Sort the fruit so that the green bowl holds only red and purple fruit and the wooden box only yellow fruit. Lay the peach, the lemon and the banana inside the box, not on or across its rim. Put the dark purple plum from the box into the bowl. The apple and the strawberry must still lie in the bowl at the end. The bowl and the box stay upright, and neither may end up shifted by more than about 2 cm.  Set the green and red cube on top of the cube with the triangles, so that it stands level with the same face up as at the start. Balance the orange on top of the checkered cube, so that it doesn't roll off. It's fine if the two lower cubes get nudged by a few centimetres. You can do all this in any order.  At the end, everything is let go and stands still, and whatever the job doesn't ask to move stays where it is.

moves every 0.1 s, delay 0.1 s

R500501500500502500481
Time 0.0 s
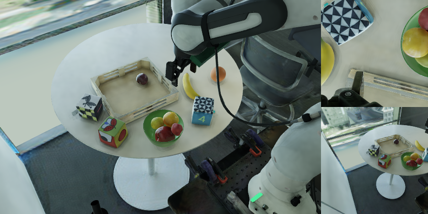C550 R518655407503600502430503429088e596547324

R499503499500503500481
R498506499500508500483
R497509498500512500494
R495514497500518501500
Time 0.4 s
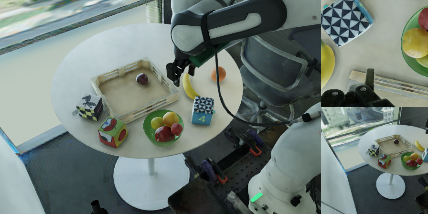C550 R518656407503600501427503432068e596547325

R493517497501521501500
R492520497500525501500
R492521496500527502500
R492521496500528502500
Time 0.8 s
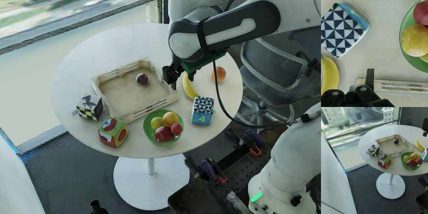C550 R517660406504600501415504447068e594547326

R492521497500528502500
R492521496500529502500
R492521496500529502500
R492521496500529502500
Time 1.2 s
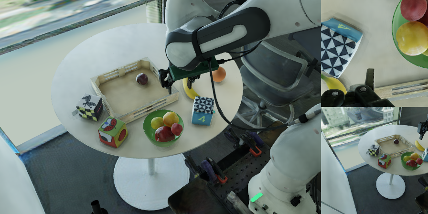C550 R515666405503600501404503472068e590547328

R492521496500529502500
R492521496500529502500
R492522496500529502500
R493522496500529502500
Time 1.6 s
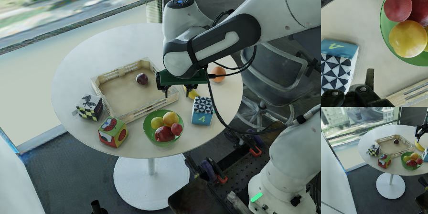C550 R513672404502600501400502500068e587547331

R493522496499529502500
R493521496499527502500
R493519497499523502500
R494516497499519501500
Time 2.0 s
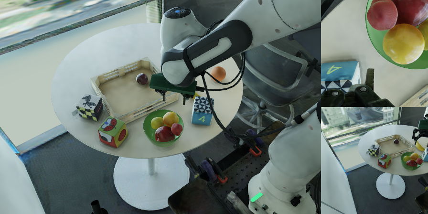C550 R511678403501600501404501526068e584547334

R495514498500515501500
R496512498500513501500
R497511499500511501500
R499509500500509501500
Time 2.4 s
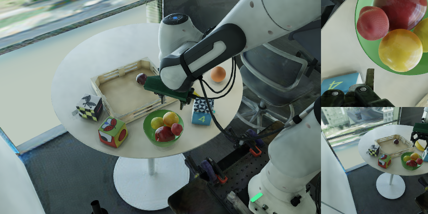C550 R510682403501600500409501541068e581547337

R499509500500507501500
R499509500500506501500
R500507500500504500500
R500504500500503500500
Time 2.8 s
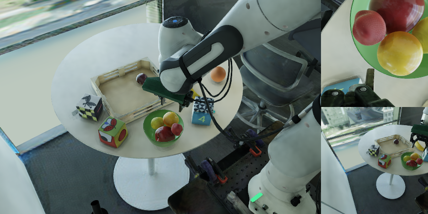C550 R510684402500600500411500545068e580548338

R500502500
hold
hold
hold
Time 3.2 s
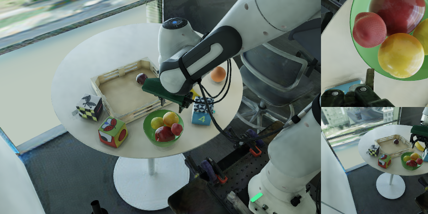C550 R510685402501600499411501546068e580548339

hold
hold
hold
hold
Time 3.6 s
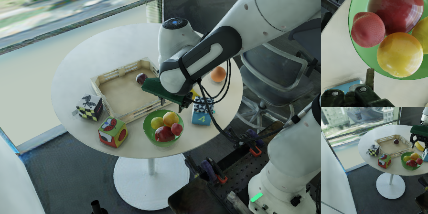C550 R510685402500600500412500547068e579548339

R501505500500501500500
R501509499500503500500
R501517499500504500500
R500523499500505500500
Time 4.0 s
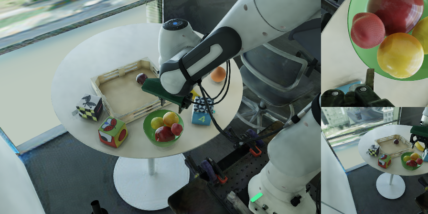C550 R510686402500600500413500549068e579548340

R500528500500504500500
R500529500500503499500
R501522501
R500519501
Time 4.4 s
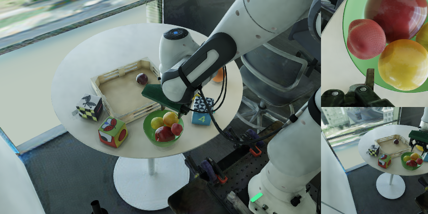C550 R510694402500600499415500553068e576549345

R500515502
R500513503
R500510503
R500509503
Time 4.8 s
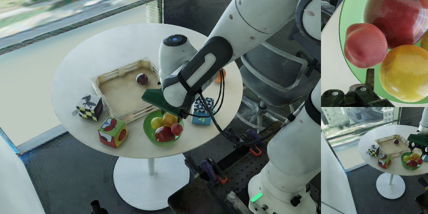C550 R510698401500600499416500554068e574550349

R500509503
R500509503
R501508503
R501508503
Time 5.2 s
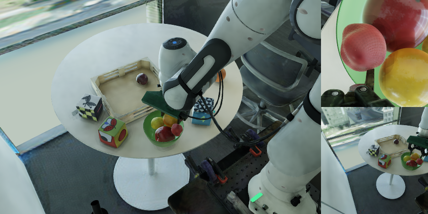C550 R510701401500600499416500554068e572551351

R501507503
R501505504
R501503504
R501502504
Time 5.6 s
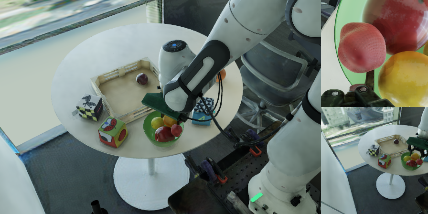C550 R510702401500600499416500554068e571551352

R501501505
R501500505
R501500504
R500500503
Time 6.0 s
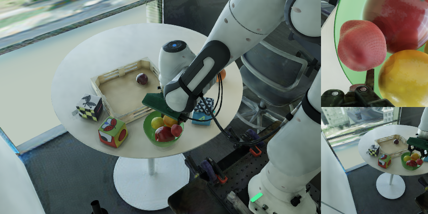C550 R510702402500600500415500553068e571551353

hold
hold
hold
hold
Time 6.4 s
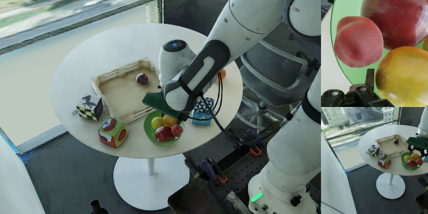C550 R510702402500600500415500553068e571552353

hold
hold
hold
hold
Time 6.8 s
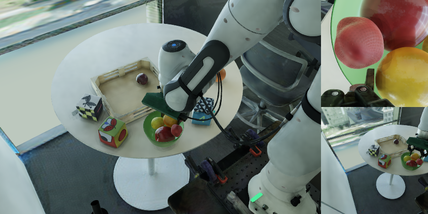C550 R510702402500600500415500553068e571552353

R501500499500501500460
R501500499500501500460
R501500499500500500460
R501500499500500500460
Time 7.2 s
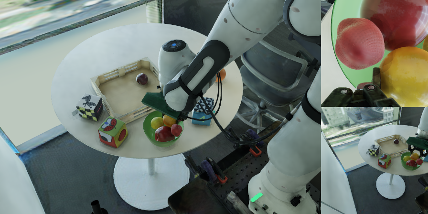C550 R510702402500600500416500554057e571552353

R501500499500500500460
R501500499500500500460
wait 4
R501499499
R501497499
R501493499
R501488499
R501477500
R502467501
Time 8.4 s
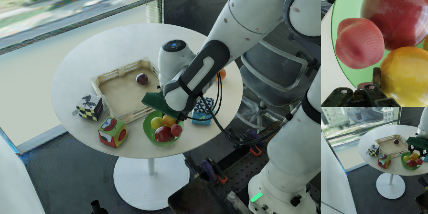C550 R510702402500600500416500554057e572551352

R496458504500498500490
R490454506500496500490
R477458511499492501490
R467464515499489501490
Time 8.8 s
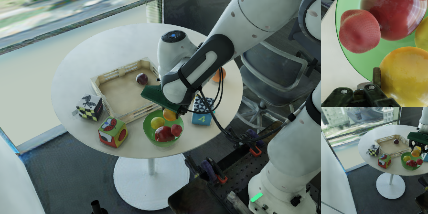C550 R509693404501600501415500553057e575550347

R472476512498491501490
R467487514497490500490
R462497516497489500490
R456503519497487500490
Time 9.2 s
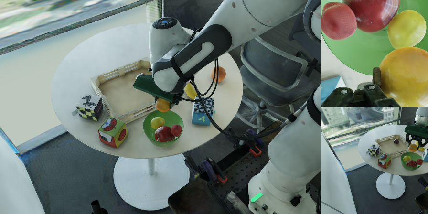C550 R502686408500600502411499546057e575549347

R452507523497486500490
R450509525497485499490
R449510527498485499490
R461508521498489499490
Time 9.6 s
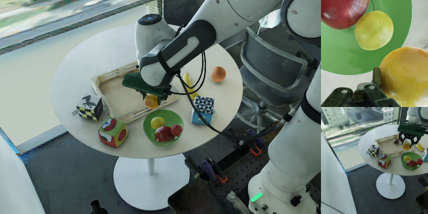C550 R488687414499600502406499534057e568553355

R461508521498489499490
R460508522498487499490
R455507525498486499490
R453514526498486499490
